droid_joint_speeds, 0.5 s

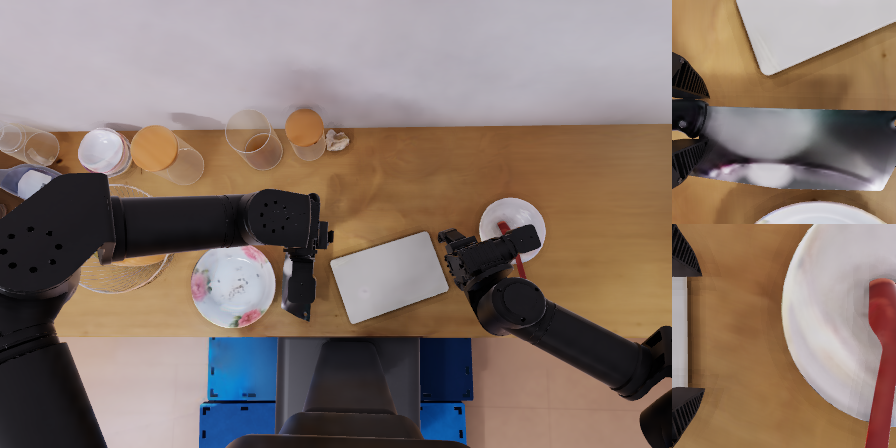R joints -28 -56 67 -119 -145 -39 -70, 308 -236 31, 0 0 -100, -94 -35 0, 85. L joints -95 27 -130 -103 -18 -10 -53, 349 90 78, 0 4 -100, 4 100 4, 34. Camera 295 7 917, 11 3 -99, 2 -100 -3

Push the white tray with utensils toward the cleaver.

[0.03, 0.03, 0.02, 0.10, -0.01, 0.04, 0.08, 0.08, 0.01, 0.00, 0.00, 0.00, 0.00, 0.00, 0.00, 1.00]
